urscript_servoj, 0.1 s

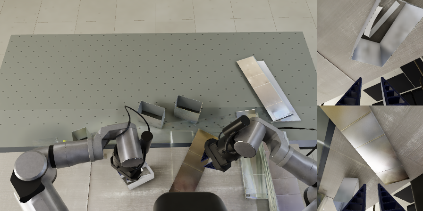R joints -61 -71 46 -113 -98 76 21, 330 -142 154, 0 33 -95, -85 -50 -17, 19. L joints -90 62 -73 -117 97 93 48, 283 167 155, -9 12 -99, -59 -81 -4, 30. Camera 62 36 1174, 46 0 -89, -1 -100 0
servoj([-1.0561, -1.2461, 0.7944, -1.9745, -1.7154, 1.3313, 0.3750]) # right
rq_move(208) # right
servoj([-1.5672, 1.0741, -1.2776, -2.0345, 1.6952, 1.6266, 0.8437]) # left
rq_move(181) # left

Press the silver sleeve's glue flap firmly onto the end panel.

rq_move(206) # right
servoj([-1.5877, 1.0385, -1.3273, -1.9754, 1.6857, 1.6303, 1.0166]) # left
rq_move(182) # left
